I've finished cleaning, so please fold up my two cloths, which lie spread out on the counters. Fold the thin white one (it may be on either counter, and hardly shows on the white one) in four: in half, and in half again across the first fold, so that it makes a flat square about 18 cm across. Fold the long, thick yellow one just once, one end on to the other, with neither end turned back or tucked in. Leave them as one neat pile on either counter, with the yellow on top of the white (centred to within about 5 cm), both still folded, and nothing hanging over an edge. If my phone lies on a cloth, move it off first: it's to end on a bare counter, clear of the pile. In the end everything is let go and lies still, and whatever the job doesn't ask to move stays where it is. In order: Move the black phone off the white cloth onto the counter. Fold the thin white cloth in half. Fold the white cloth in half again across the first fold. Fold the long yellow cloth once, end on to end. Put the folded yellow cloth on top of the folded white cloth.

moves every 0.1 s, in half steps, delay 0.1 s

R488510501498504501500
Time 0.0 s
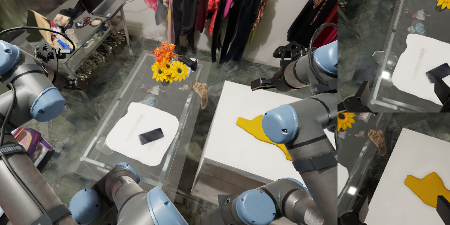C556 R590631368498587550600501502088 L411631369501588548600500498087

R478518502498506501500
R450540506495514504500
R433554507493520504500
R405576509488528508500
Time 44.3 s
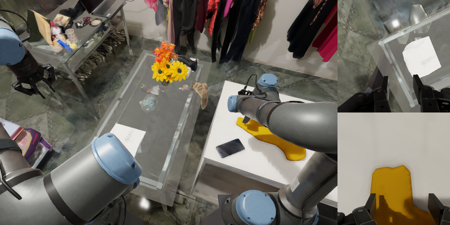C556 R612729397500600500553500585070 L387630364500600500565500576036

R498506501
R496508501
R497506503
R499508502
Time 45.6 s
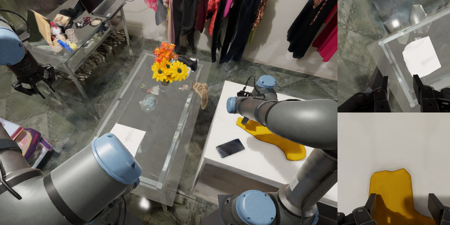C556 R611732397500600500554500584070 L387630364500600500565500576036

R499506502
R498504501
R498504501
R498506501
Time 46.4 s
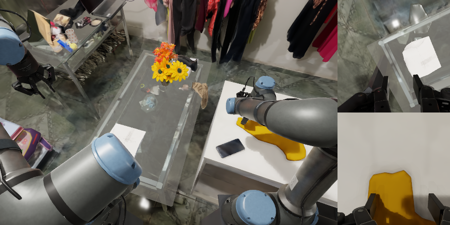C556 R611734397500600500554500584070 L387630364500600500565500576036

R500506500
R500506500
R500508500
R500508500
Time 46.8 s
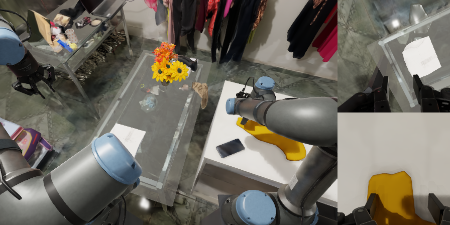C556 R611735397500600500554500584070 L387630364500600500565500576036

R500508500
R500506500
R500506500
R500506500
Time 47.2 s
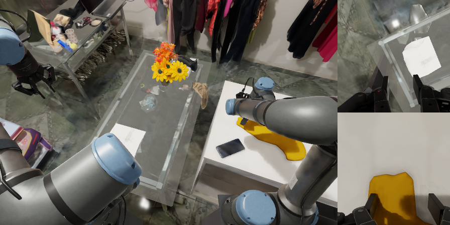C556 R611736397500600500554500584070 L387630364500600500565500576036

R500508500
R500508500
R500508500
R500506500
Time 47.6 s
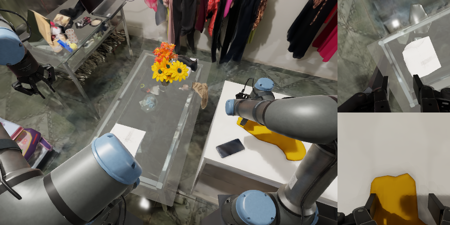C556 R611737397500600500554500584070 L387630364500600500565500576036

R500506500
R500506500
R500508500
R500500500
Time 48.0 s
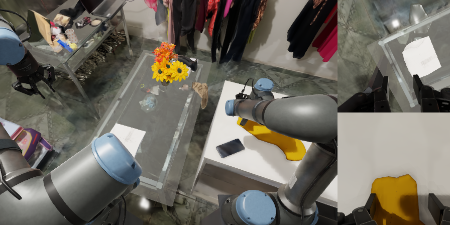C556 R611738398500600500554500584070 L387630364500600500565500576036

R500500500
R500498500
hold
R501490502500500500493
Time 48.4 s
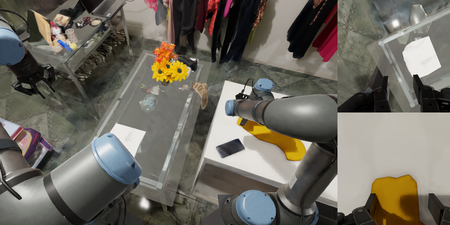C556 R611738397500600500554500584070 L387630364500600500565500576036

R500482500500500500493
R501484502500500500460
R501492502502500499460
R499498504502500499460
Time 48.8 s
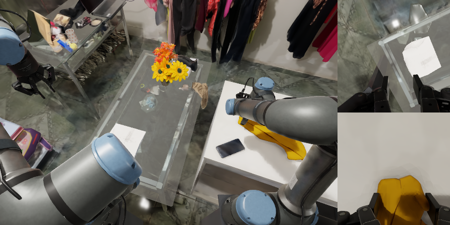C556 R611736397500600500554500584048 L387630364500600500565500576036

R500500500500500500460
R498498501500500500467
R501498502500500500470
R499498502500500500470
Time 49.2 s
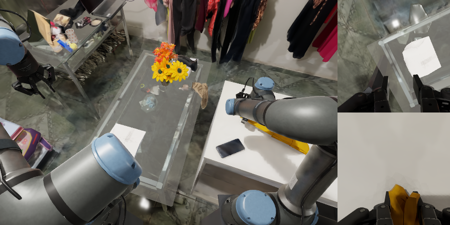C556 R611736397500600500554500584030 L387630364500600500565500576036

R500500500500500500470
hold
hold
hold
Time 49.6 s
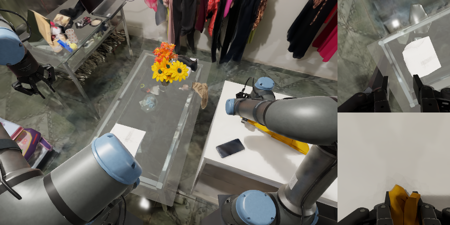C556 R611735398500600500554500584030 L387630364500600500565500576036

hold
hold
hold
hold
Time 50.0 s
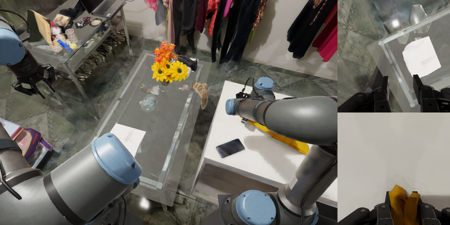C556 R611735397500600500554500584029 L387630364500600500565500576036

hold
hold
hold
hold
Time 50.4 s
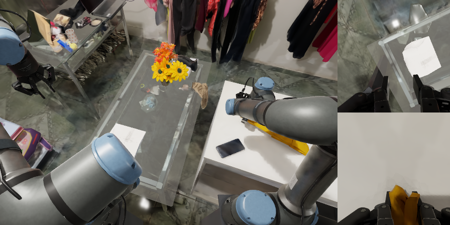C556 R611735397500600500554500584028 L387630364500600500565500576036

hold
hold
hold
hold
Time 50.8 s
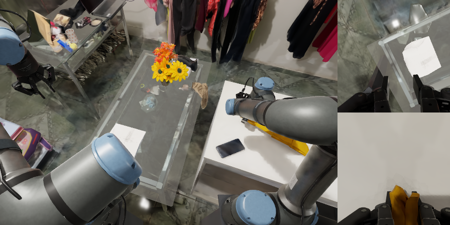C556 R611736397500600500554500584027 L387630364500600500565500576036

hold
hold
hold
hold
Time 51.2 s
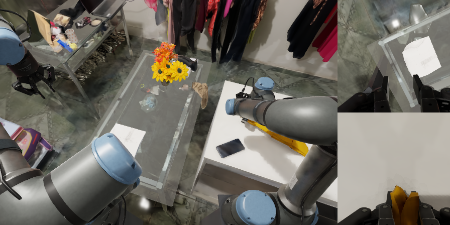C556 R611736397500600500554500584026 L387630364500600500565500576036

hold
hold
R500500500500500500478
R500500500500500500480
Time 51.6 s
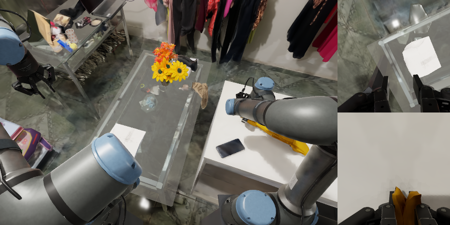C556 R611736397500600500554500584019 L387630364500600500565500576036

R500500500500500500481
R500500500500500500482
R500500500500500500483
R500500500500500500483
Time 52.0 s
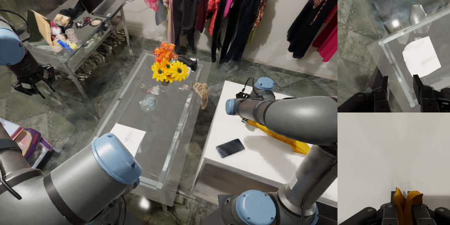C556 R611736397500600500554500584017 L387630364500600500565500576036

R500500500500500500484
hold
hold
hold
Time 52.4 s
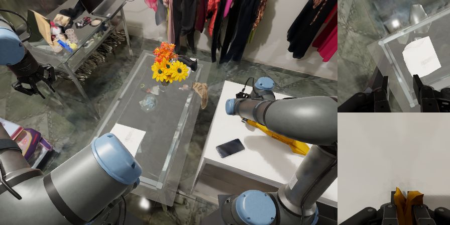C556 R611736397500600500554500584017 L387630364500600500565500576036

hold
hold
hold
hold
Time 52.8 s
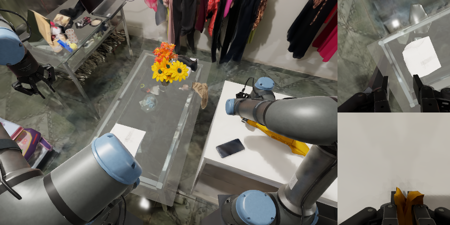C556 R611736397500600500554500584017 L387630364500600500565500576036

hold
hold
hold
hold
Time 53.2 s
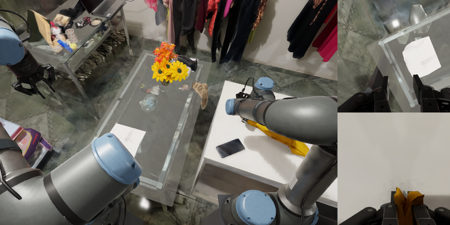C556 R611736397500600500554500584017 L387630364500600500565500576036

hold
hold
hold
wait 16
R500500500500500500540
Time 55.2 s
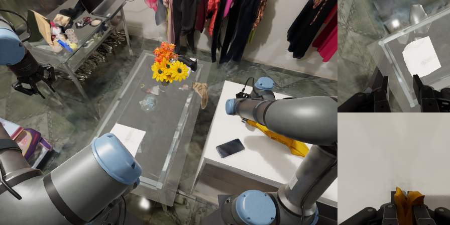C556 R611736397500600500554500584017 L387630364500600500565500576036

R500500500500500500540
R500500500500500500540
R500500500500500500540
R500500500500500500540
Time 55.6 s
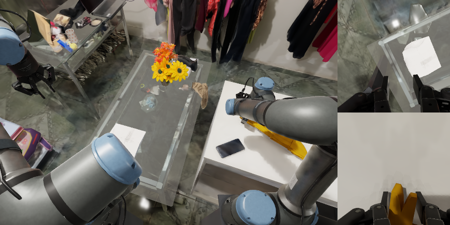C556 R611736397500600500554500584050 L387630364500600500565500576036

R500500500500500500537
R500500500500500500525
R500500500500500500514
R500500500
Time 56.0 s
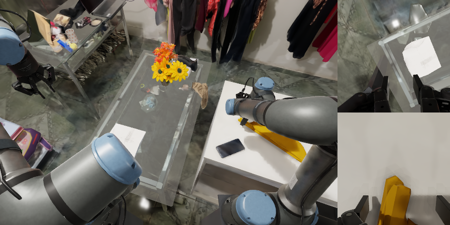C556 R611736397500600500554500584087 L387630364500600500565500576036

hold
hold
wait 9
R500482500
R500466500
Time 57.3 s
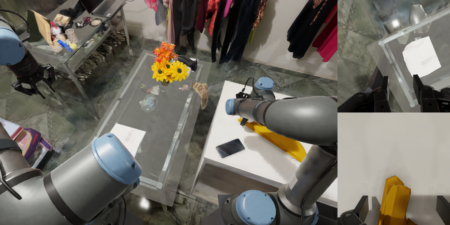C556 R611735397500600500554500584087 L387630364500600500565500576036

R499452502
R499452504
R499468504
R501486504
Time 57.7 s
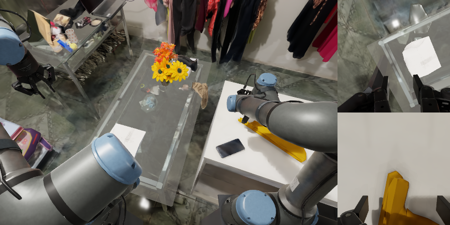C556 R611727397500600500554500584087 L387630364500600500565500576036

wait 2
R505494496
R510488493
R526476480500502500500
R539472468500504500500
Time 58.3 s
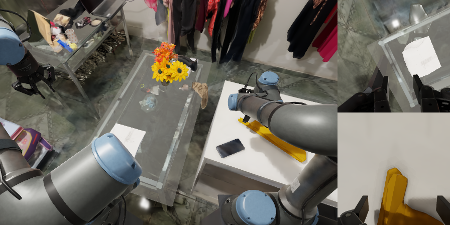C556 R613726396500600500554500584087 L387630364500600500565500576036

R557476452500510500477
R565486444500516500477
R570494440500520500460
R569498443500520500472
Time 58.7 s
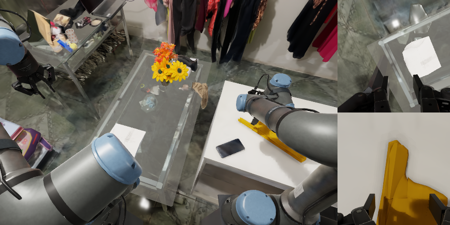C556 R624722387500600500561500579064 L387630364500600500565500576036

R552500456500514500476
R537500469500510500489
R515498487
R509498495
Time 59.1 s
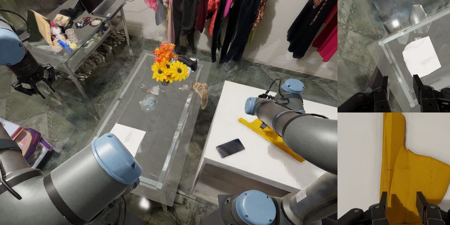C556 R632722380500600500567500574040 L387630364500600500565500576036

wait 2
R504500491
R507500479
R515502452500500500482
R521504436500500500482
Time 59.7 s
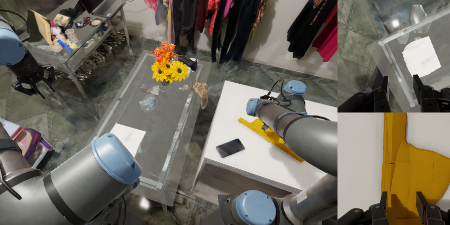C556 R633722377500600500567500574040 L387630364500600500565500576036

R526504418500500500468
R528506415502500499482
R528510417502500499478
R526514424500500500492
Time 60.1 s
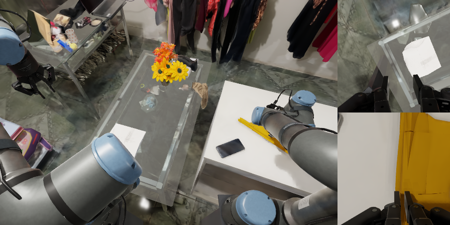C556 R638724362500600500567500574007 L387630364500600500565500576036

R520518440500500500493
R517520449
R512518468
R508512477
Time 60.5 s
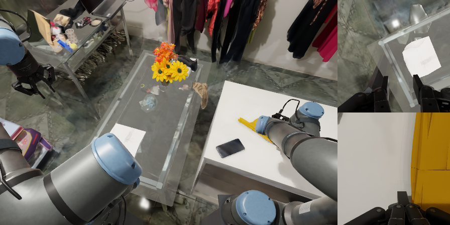C556 R641727352500600500567500574000 L387630364500600500565500576036

R502506491
R500504494
hold
hold
